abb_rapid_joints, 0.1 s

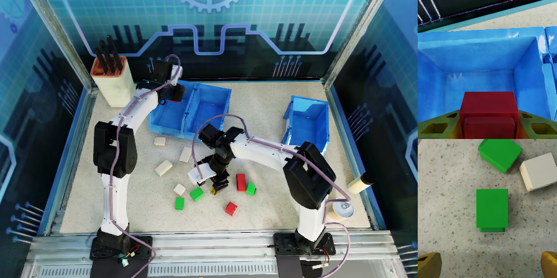R joints 47 110 79 -53 -28 -78, 202 20 76, -28 39 -88, 81 59 0, 74. L joints -16 128 112 -31 2 0, 572 138 145, 64 -21 -74, -30 -95 1, 31. Camera -118 22 918, 51 -2 -86, -2 -100 1
T_ROB_R: MoveAbsJ [46.7,110.5,79.3,-52.8,-27.8,-77.9], vmax, fine, tool0;
T_ROB_R: g_MoveTo 73.7;
T_ROB_L: MoveAbsJ [-15.7,127.6,111.5,-30.9,1.7,-0.2], vmax, fine, tool0;
T_ROB_L: g_MoveTo 31.1;

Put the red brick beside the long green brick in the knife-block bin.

T_ROB_R: MoveAbsJ [47.3,112.9,80.5,-50.7,-29.0,-76.7], vmax, fine, tool0;
T_ROB_R: g_MoveTo 73.8;
T_ROB_L: MoveAbsJ [-15.5,128.6,110.0,-25.8,-0.4,-1.4], vmax, fine, tool0;
T_ROB_L: g_MoveTo 0.0;
